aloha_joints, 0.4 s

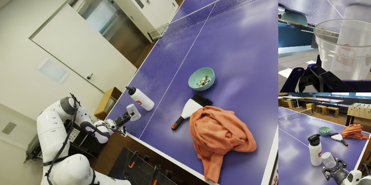R joints 45 51 17 -115 -98 89 147, 465 341 119, 89 -43 -17, 39 89 -23, 77. Camera 249 -692 718, 30 84 -45, 50 -54 -68
[0.792, 0.894, 0.300, -2.002, -1.715, 1.555, 2.570, 0.87]

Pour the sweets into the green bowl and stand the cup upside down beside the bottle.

[0.831, 1.012, 0.310, -1.739, -1.696, 1.557, 2.486, 0.41]
